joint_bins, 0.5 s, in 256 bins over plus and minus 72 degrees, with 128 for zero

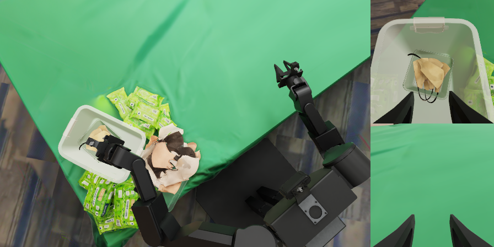R joints 4 20 -11 -115 -16 -16 46, 412 -389 158, 88 -28 -38, -31 -95 -1, 42. L joints 56 -40 -40 77 41 43 -72, 618 407 263, 61 27 -75, 40 -91 1, 41. Camera 364 204 1437, 9 -8 -99, -64 -76 0

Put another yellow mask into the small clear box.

128 128 128 128 128 128 128 107 128 128 128 128 128 128 128 107
